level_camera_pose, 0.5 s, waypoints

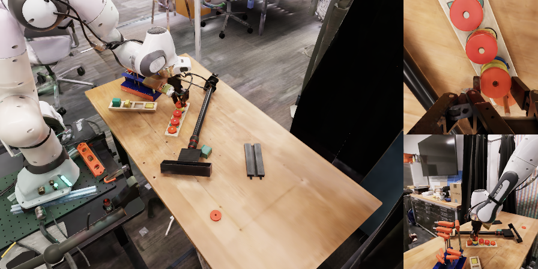R -96 801 940, 16 99 2, -78 12 61, 36. Camera 862, 0 73 69, 100 0 0
R476700485516599502422512561036

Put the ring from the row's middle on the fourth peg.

R476701486502600493420506560000
